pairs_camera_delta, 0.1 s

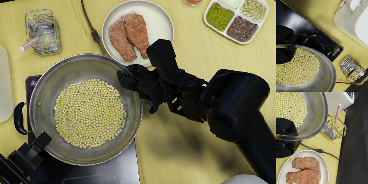R -41 -51 930, -63 -27 73, 71 -59 39, 9. L -231 113 890, 13 -30 95, 72 -62 -30, 8. Camera 1025, 0 -23 -97

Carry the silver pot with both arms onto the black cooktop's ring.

R: position x=-19 y=+2 z=+1 rotation rx=+0.0 ry=-0.7 rz=-1.3 grip=-9 | L: position x=-16 y=+6 z=+6 rotation rx=-0.7 ry=-0.5 rz=-0.8 grip=-8
